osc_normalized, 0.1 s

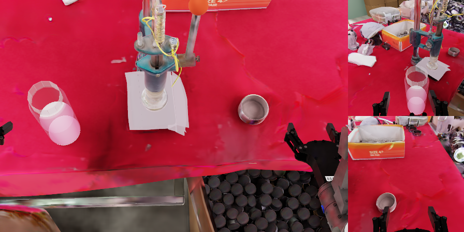R 481 -146 152, 83 32 -45, 34 -94 -3, 70. L 294 401 230, 87 -39 -32, -41 -91 -1, 70. Camera 134 71 943, 34 5 -94, 31 -95 6

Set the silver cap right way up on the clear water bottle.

[0.009, 0.028, -0.009, 0.003, -0.019, 0.016, -1.00, -0.019, -0.009, -0.032, -0.020, -0.017, -0.002, -1.00]
